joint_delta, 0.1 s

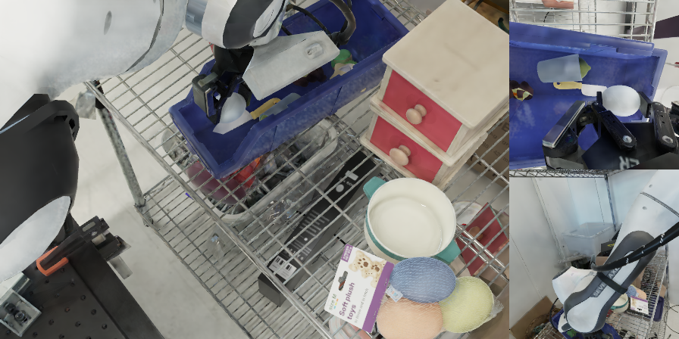R joints -2 45 21 -93 -14 123 -70, 607 175 87, -22 -1 -98, -97 -7 22, 56. Camera 328 -250 885, 27 36 -89, 79 -61 0

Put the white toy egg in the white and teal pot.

R464406527479533422478472
